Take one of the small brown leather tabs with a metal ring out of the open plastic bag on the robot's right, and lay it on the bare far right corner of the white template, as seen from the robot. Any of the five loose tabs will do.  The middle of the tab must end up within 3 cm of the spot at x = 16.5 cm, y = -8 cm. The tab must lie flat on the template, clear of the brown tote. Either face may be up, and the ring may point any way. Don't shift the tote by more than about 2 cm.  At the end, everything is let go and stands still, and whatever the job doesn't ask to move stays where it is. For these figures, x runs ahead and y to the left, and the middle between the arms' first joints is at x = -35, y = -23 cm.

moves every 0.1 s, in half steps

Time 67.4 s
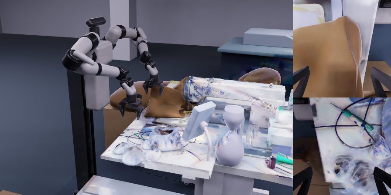C520 R476675649495600501593505463089e411585616 L510673735497600500406497534089e481585804

R513500500497494499460
R523500500496488500460
R532502501496484500460
R531502503496484500474
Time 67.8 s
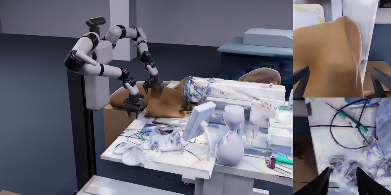C520 R480675648495600498595504469034e414586616 L510673735497600500406497534089e481585804

R530502502496486500491e531490508
R530502502496486500500e531488508
R536498499495486498500
R535500502495486498500
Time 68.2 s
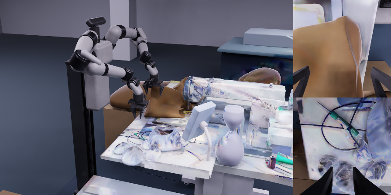C520 R486676648497600495597502477028e419586617 L510673735497600500406497534089e481585804

R530504502496488500500
R529504502496488501500
R524502502496488501500
R526504501496488500500
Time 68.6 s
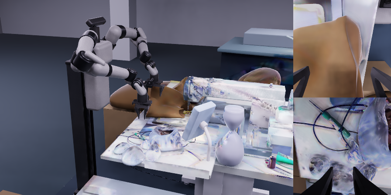C520 R492676649497600492599501484028e424587618 L510673735497600500406497534089e481585804

R528506500496488500500
R528508500496488500500
R528506500496486500500
R528506500496486501500
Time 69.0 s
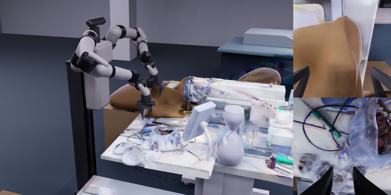C520 R497678649499599490600500491028e428589619 L510673735497600500406497534089e481585804

R528506500496488501500
R526504501496490500500
R526506501496488500500
R530508500496488500500
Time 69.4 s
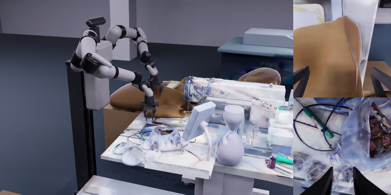C520 R502680649500599487600500498028e431590620 L510673735497600500406497534089e481585804

R530508500496488500500
R529510502496486500500
R527510503494486502500
R528510500494488502500
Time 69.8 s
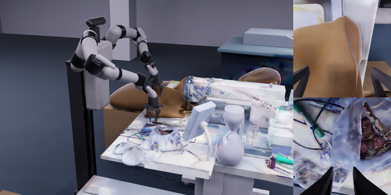C520 R508682649501599484600500507028e435592622 L510673735497600500406497534089e481585804

R524510502496490500500
R523510500496490500500
R525512499496488500500
R528512500496488500500
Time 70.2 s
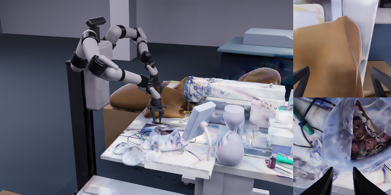C520 R513683648503598481599499513028e439593623 L510673735497600500406497534089e481585804

R527512503496488501500
R522514502498490501500
R520512501498490501500
R517512500497492499500
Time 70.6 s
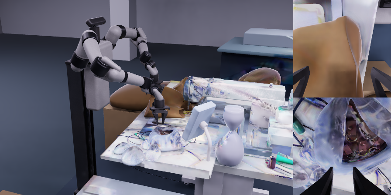C520 R517686648504598480598500520028e442595625 L510673735497600500406497534089e481585804

R518508502497492499500
R514506503498494501500
R513508501497494499500
R513508500497492499500
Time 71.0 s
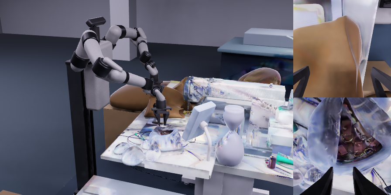C520 R520687648505597478597500523028e444597626 L510673735497600500406497534089e481585804

R508510499498492501500
R510510498498494501500
R511508500
R511508502497494499500
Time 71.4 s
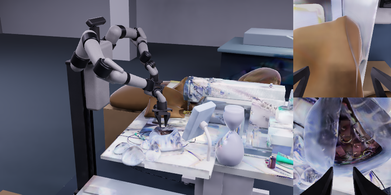C520 R521689648505597477597501526028e445598626 L510673735497600500406497534089e481585804

R511506502497494499500
R509508501497494499500
R509510501497494499500
R509510501499494498500
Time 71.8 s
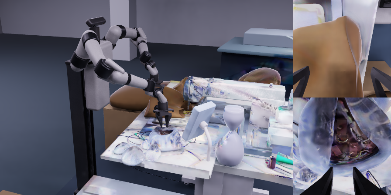C520 R523690648507597476596500529028e446598627 L510673735497600500406497534089e481585804

R509510501500494500500
R506510500498494501500
R511508500497494499500
R508506504499494498500
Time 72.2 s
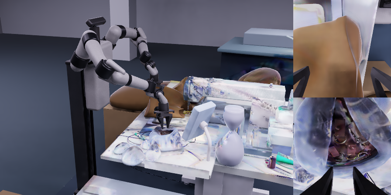C520 R524691648507597475595501531028e447599628 L510673735497600500406497534089e481585804

R503504503
hold
hold
hold
hold
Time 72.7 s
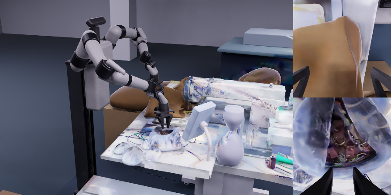C520 R524691648508597476595500532028e447600628 L510673735497600500406497534089e481585804

hold
hold
hold
R507512502
R512520504
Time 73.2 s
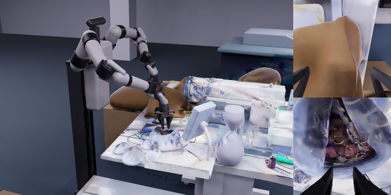C520 R525693648508596475595500533028e448600629 L510673735497600500406497534089e481585804

R512524510
R512522510501498502500
R511524507
R510528503
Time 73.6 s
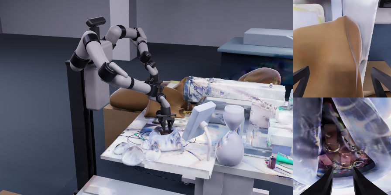C520 R527698648507596475594502533028e450604631 L510673735497600500406497534089e481585804

R505522502
R505520502
R506522498
R504520499
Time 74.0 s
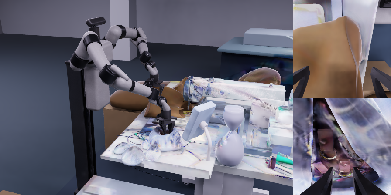C520 R528702647507596475594502533028e451607632 L510673735497600500406497534089e481585804

R501518502
R503516503
R505510502502500499495
R503506501502500499495
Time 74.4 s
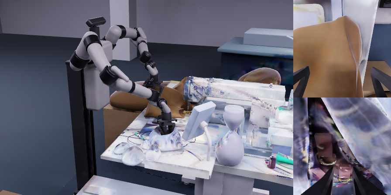C520 R528704647508597475594501533025e451608633 L510673735497600500406497534089e481585804

R499504503500500500495
R497506503500500500495
R499504503500500500495
R497504503500500500495
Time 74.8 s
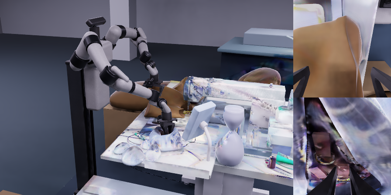C520 R529704647508596475594501534018e451608633 L510673735497600500406497534089e481585804

R496504501501500502495
R499502503501500502495
R496504501500500500495
R496504501500500500495
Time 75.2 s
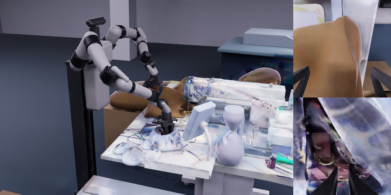C520 R529704647508596475594501534015e451609633 L510673735497600500406497534089e481585804

R499500503500500500495
R501490502500500500508
R500480500
R501472497
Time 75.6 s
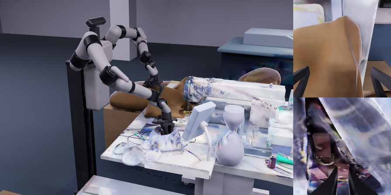C520 R528704648508597476594500534015e451608632 L510673735497600500406497534089e481585804

R500468500
R500468506
R496472512
R496480512
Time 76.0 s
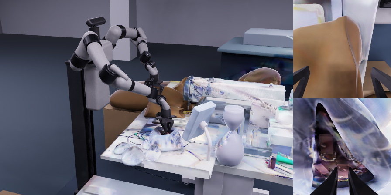C520 R527700650509597476594500534015e450606631 L510673735497600500406497534089e481585804

R495476510
R497470510
R497466514
R499474509
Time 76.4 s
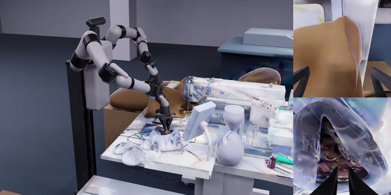C520 R526697654509597476594500534015e450604631 L510673735497600500406497534089e481585804

R497474503
R497468503
R498462507
R501472502
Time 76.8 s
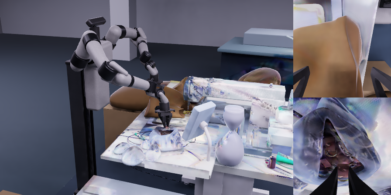C520 R526692656509597476594500534015e450602631 L510673735497600500406497534089e481585804

R499486496
R497492492
R500492494
R500492496
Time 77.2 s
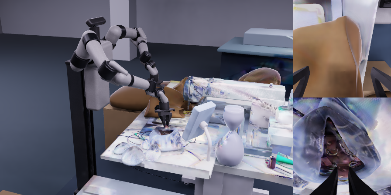C520 R526692656508597476594500534015e450601630 L510673735497600500406497534089e481585804

R501492497
R500496500
hold
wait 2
R506498511500494500506
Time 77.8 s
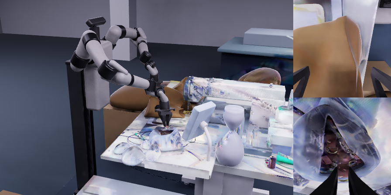C520 R526691655509596475594500534015e450601630 L510673735497600500406497534089e481585804

R512498521502488499500
R516496526501484497500
R520496531500482496500
R521496528500482496500
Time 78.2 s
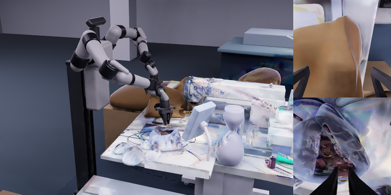C520 R527691661511597477591500542014e451601632 L510673735497600500406497534089e481585804

R521498528500482496500
R522498526500484496500
R522498526500484496500
R523498528500484496500
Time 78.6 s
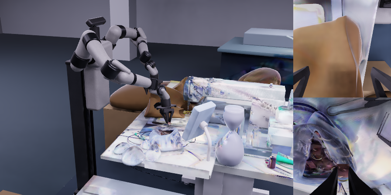C520 R530691666514597479586499551014e453601633 L510673735497600500406497534089e481585804

R522498524500486496500
R522498526500486496500
R522498526500486496500
R524498530500484496500
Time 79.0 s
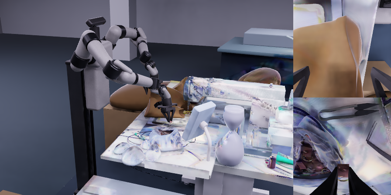C520 R533691671516597480581498558015e455602636 L510673735497600500406497534089e481585804

R524498530500484496500
R524498530502484495500
R520498527502486495500
R520500525500486496500
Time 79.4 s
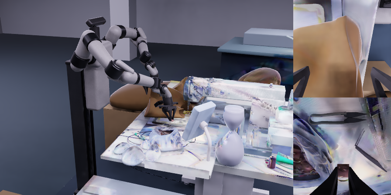C520 R535691676519596482575497566015e458603638 L510673735497600500406497534089e481585804

R520502527500484496500
R522502530500484496500
R520502531503484497500
R520502531503484497500
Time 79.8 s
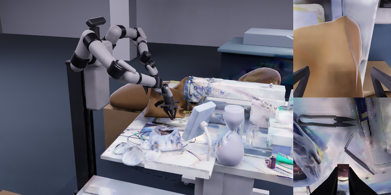C520 R538691681522596484568497573015e460603641 L510673735497600500406497534089e481585804

R520500527502488495500
R521500528502488495500
R520502531503484497500
R520504531501484497500
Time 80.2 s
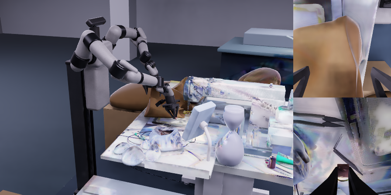C520 R541691684525596485562495578015e462604643 L510673735497600500406497534089e481585804

R520504531503486497500
R520504535503484497500
R517504530503486497500
R516506530503486497500
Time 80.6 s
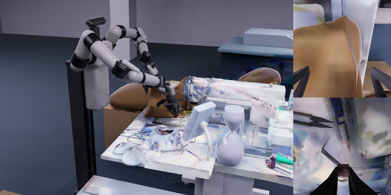C520 R544692690528595488554495584015e465605647 L510673735497600500406497534089e481585804

R516508530503486497500
R518508532504486499500
R517508534504486499500
R517506534503484497500
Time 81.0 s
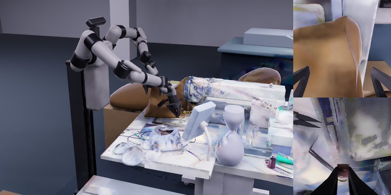C520 R547693695530595491546494589015e467606651 L510673735497600500406497534089e481585804

R514508531503486497500
R515510529504486499500
R516510530504484499500
R514512533503482497500
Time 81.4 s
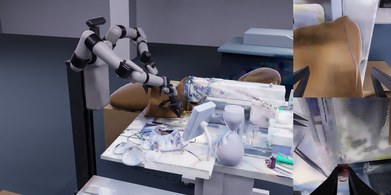C520 R550695699532594494537493593015e469607656 L510673735497600500406497534089e481585804

R513512536503482497500
R512512532504484499500
R513514529504484499500
R511516530504482499500
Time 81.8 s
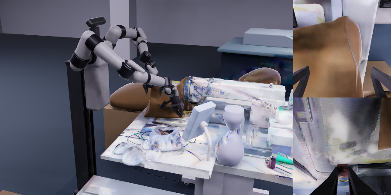C520 R553697704535594498526492596015e471608661 L510673735497600500406497534089e481585804

R509520531504480499500
R505516526504484499500
R503520518504494500500
R501526515
